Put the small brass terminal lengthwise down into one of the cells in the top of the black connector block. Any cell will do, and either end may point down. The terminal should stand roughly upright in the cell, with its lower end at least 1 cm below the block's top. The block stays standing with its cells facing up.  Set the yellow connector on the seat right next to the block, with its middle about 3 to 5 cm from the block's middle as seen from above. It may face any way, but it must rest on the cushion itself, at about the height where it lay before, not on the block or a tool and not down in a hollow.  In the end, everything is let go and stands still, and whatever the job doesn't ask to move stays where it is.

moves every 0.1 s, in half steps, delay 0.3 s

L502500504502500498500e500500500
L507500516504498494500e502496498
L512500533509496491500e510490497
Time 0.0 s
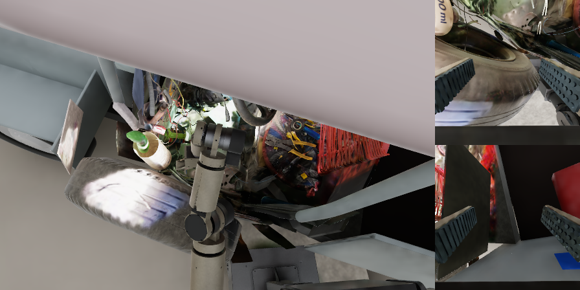C569 R737747283496582556581535454077e755687177 L499747319500600499600500505076e502708272

L521500543515498485500e502492496
L523502555517496481500e500490496
L518508563517492483500e512484495
L526512566517496483500e514484497
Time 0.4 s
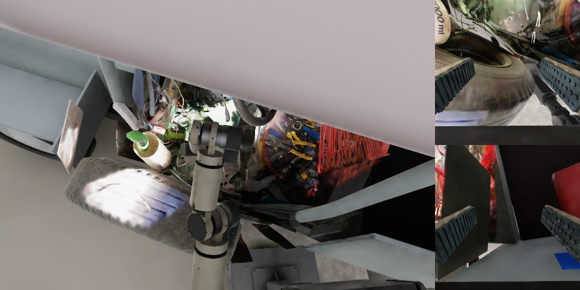C569 R737747283496582556581535454077e755687177 L502747325506600506600493506076e504707271

L534520566515498483500e516478495
L540530565513500487500e516476493
L551540559513504491500e519478491
L557550550510508495500e523480491
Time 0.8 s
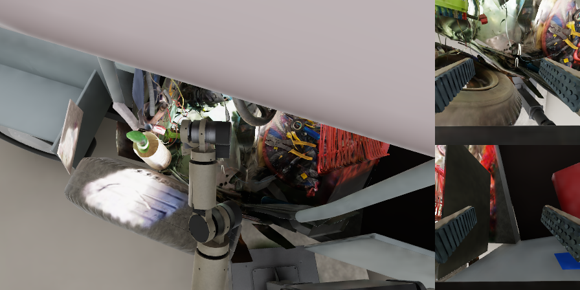C569 R737747283496582556581535454077e755687177 L507749340519596520597479509076e505705270

L564562538510512501500e521482491
L577568527510520505500e527480490
L581570513509526509500e525486491
L592570502509530511500e527484490
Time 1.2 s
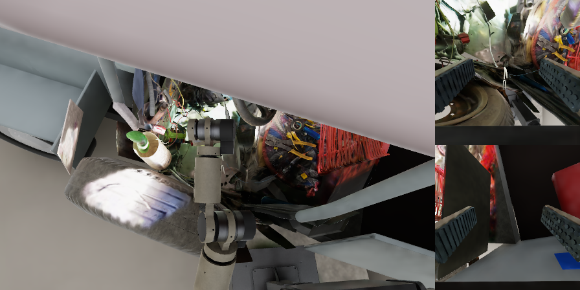C569 R737747283496582556581535454077e755687177 L518760353525592529596473503076e509700269

L599568488509534515500e527486490
L604564478513540515500e527484490
L604556468513542513500e527486488
L600548462511542511500e525490489
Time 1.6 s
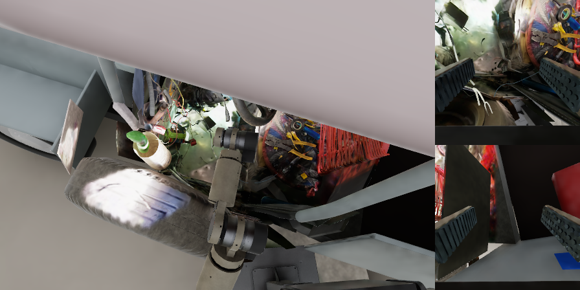C569 R737747283496582556581535454077e755687177 L537776356525592531596481481076e515697267

L593542458511540509500e523492491
L581534457510534507500e519492491
L566526462508530506500e516494493
L548518471506522504500e512496495
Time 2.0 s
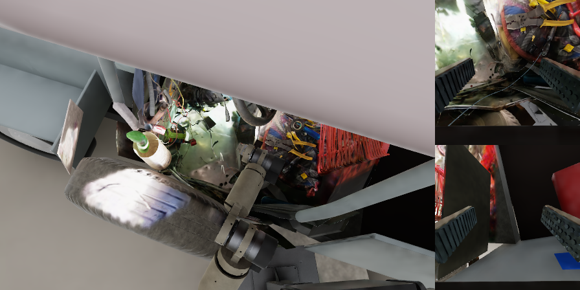C569 R737747283496582556581535454077e755687177 L560788349526591533586493449076e521694265

L527510482504512502500e506496496
L508502493e500496498
hold
hold
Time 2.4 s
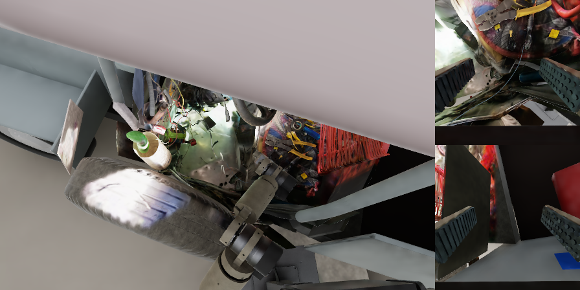C569 R737747283496582556581535454077e755687177 L572793342529590532575500433076e524693263

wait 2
L508508506500500500484
L513516511502500500484
L523530521504500500474
L532542532504498500483e516546527
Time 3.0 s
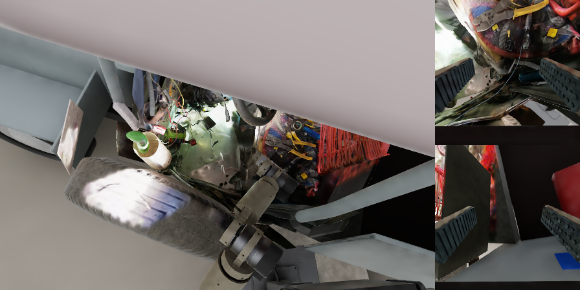C569 R737747283496582556581535454077e755687177 L573793341529590532574500432074e525694264

L540552536504498500475e520562533
L548560541506500498483
L547564543506500500480
L546568541506500500488
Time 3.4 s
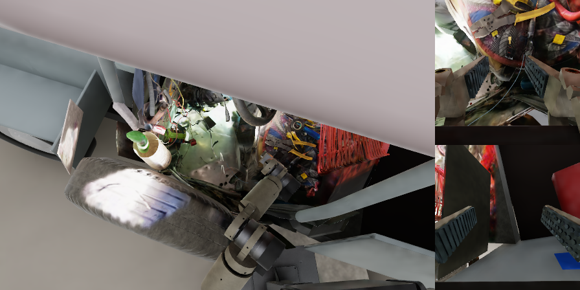C569 R737747283496582556581535454077e755687177 L579801347529589536574502433043e529702268

L538564532504500500494
L530558526502498500500e503596524
L519540515
L508524504
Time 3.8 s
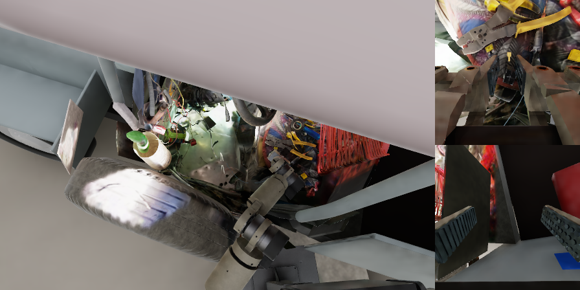C569 R737747283496582556581535454077e755687177 L589814357529587540574506433020e536720273

L504508504
hold
hold
hold
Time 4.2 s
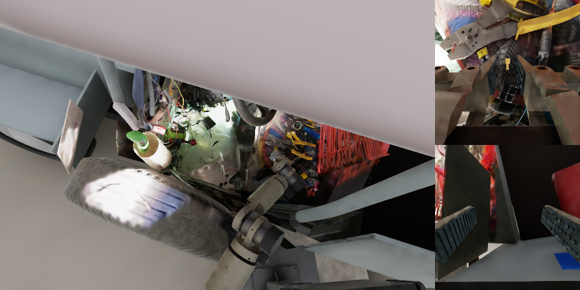C569 R737747283496582556581535454077e755687177 L593821360529586541575506434019e536732276

L500506500
L500510500
L502516502498502502492
L504520504498502504492e500558504
L504520500498500500494
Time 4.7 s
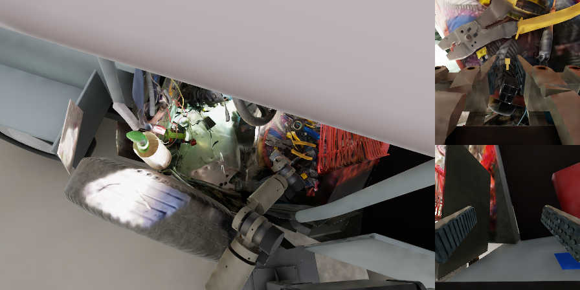C569 R737747283496582556581535454077e755687177 L593822360529586541575506434019e537734276

L504516500
L502508502e506538496
L502506500e504530498
L500504500e506522496
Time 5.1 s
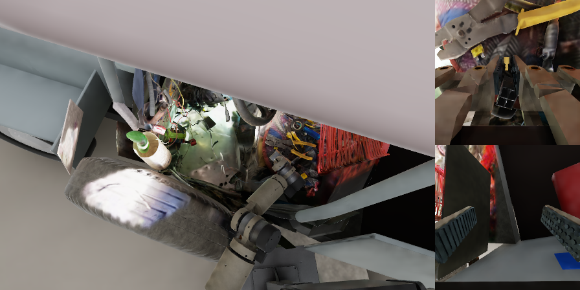C569 R737747283496582556581535454077e755687177 L593825361528587540574506433012e536742276

Le508516494
Le512512495
Le514510493
Le514508493
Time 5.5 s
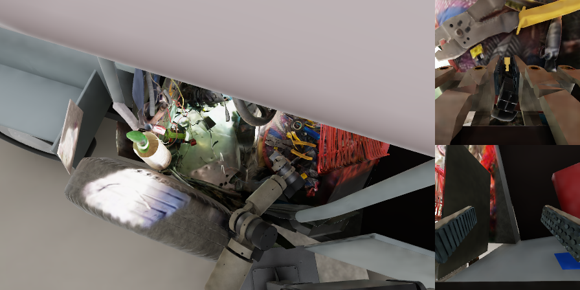C569 R737747283496582556581535454077e755687177 L594826361528587540574506433011e536747277

Le514508493
Le514508493
L500500500500500502489e512512495
L500500500500500502489e512514495
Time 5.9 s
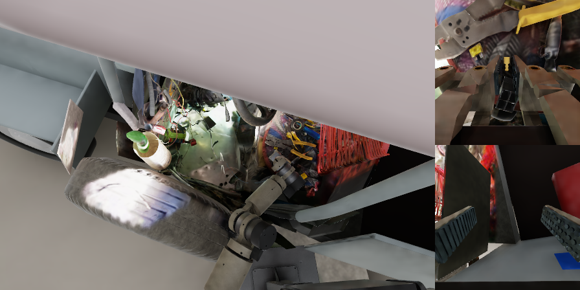C569 R737747283496582556581535454077e755687177 L594827361528587540574506433011e536747277

hold
hold
hold
hold
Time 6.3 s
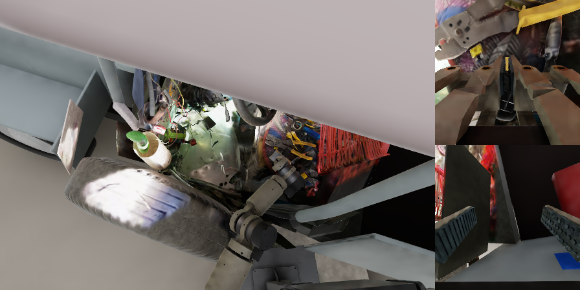C569 R737747283496582556581535454077e755687177 L594827361528587540574507433004e536748276

hold
hold
hold
L500496500
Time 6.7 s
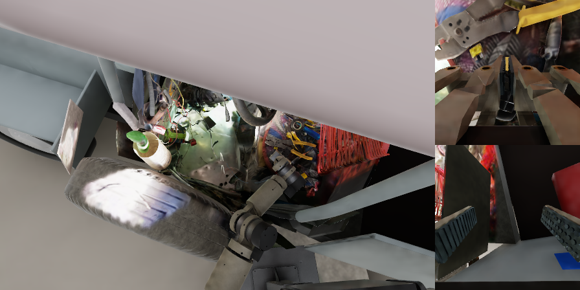C569 R737747283496582556581535454077e755687177 L594827361528588540574507434004e537748276

L500490498
L500488502506492492497
L500490508513486487497
L495490510517484483497
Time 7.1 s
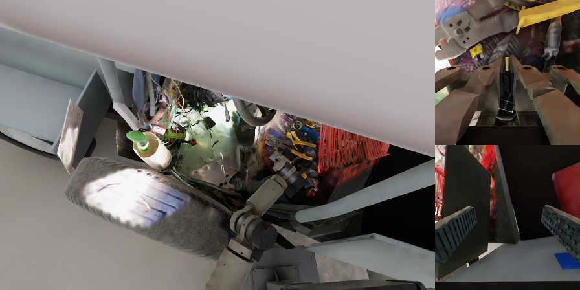C569 R737747283496582556581535454077e755687177 L594826361528588540574507433004e535747277

L497492510521480477497e451470511
L496496508519484483497e455504511
L502502502513488483498
L500506500506494492498
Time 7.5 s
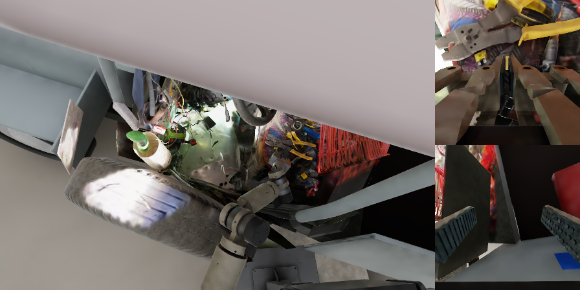C569 R737747283496582556581535454077e755687177 L594824363532578553582504443003e526736280

L500510500
L500506500
L500504500e488518503
Le490516501
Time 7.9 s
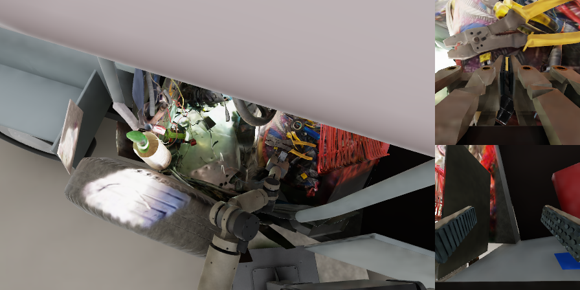C569 R737747283496582556581535454077e755687177 L594824364535571562586501450003e520739281

hold
hold
hold
hold
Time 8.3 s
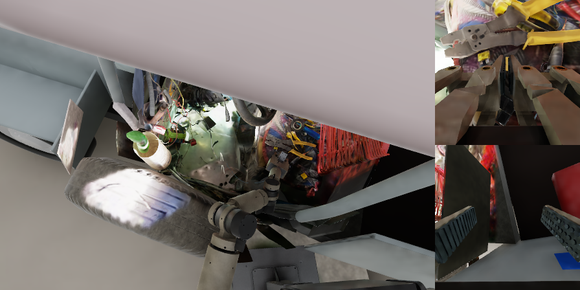C569 R737747283496582556581535454077e755687177 L594825364535571562586502450003e519741282

L500500500500500498514
L500500500500500498511
L500502500500500500507
hold
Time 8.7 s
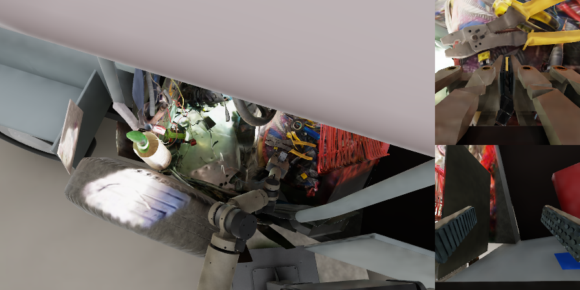C569 R737747283496582556581535454077e755687177 L594825364535570562586501450004e519741282

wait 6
L500498500498502500500
hold
L500498502498504504500
L500500500496506504500
